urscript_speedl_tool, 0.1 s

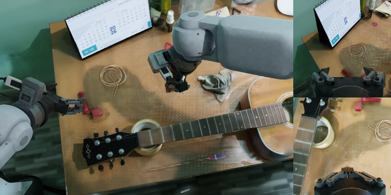R 61 997 353, -15 99 -7, -41 0 91, 1. L -210 966 342, 26 79 55, 90 0 -43, 89. Camera 1092, 0 95 32, 100 0 0

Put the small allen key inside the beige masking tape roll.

speedl(in_tool([0.141, -0.061, -0.041, -0.01, 0.82, -0.49]), a=5) # right
rq_move(255) # right
speedl(in_tool([0.000, 0.000, 0.000, 0.00, 0.00, 0.00]), a=5) # left
rq_move(0) # left
